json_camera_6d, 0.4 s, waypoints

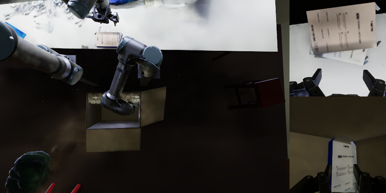R -164 56 1576, 58 -31 76, 79 -1 -61, 52. L -240 -482 802, -8 5 100, -99 -12 -7, 88. Camera 1634, 7 -4 -100
{"right": {"position": [-0.164, 0.056, 1.576], "rotation": [-0.197, -0.952, -0.233, 0.792, -0.014, -0.611], "gripper": 0.052}, "left": {"position": [-0.240, -0.482, 0.802], "rotation": [-0.114, 0.992, -0.063, -0.990, -0.118, -0.074], "gripper": 0.088}}

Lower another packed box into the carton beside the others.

{"right": {"position": [-0.166, 0.056, 1.564], "rotation": [-0.197, -0.952, -0.233, 0.792, -0.014, -0.611], "gripper": 0.052}, "left": {"position": [-0.237, -0.487, 0.796], "rotation": [-0.135, 0.984, -0.113, -0.987, -0.144, -0.069], "gripper": 0.088}}
